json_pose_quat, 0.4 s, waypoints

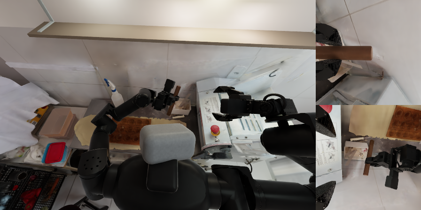R 347 -220 467, 59 35 -73, 77 3 63, 91. L 560 -70 245, 70 -43 -58, -50 -87 4, 25. Camera -18 10 942, 57 5 -82, 8 -100 0
{"right": {"position": [0.347, -0.220, 0.467], "rotation": [0.118, 0.603, 0.709, 0.346], "gripper": 0.091}, "left": {"position": [0.560, -0.070, 0.245], "rotation": [0.136, 0.861, -0.218, 0.439], "gripper": 0.025}}

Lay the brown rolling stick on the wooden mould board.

{"right": {"position": [0.348, -0.220, 0.466], "gripper": 0.092}, "left": {"position": [0.525, 0.038, 0.196], "rotation": [0.094, 0.919, -0.213, 0.319], "gripper": 0.010}}
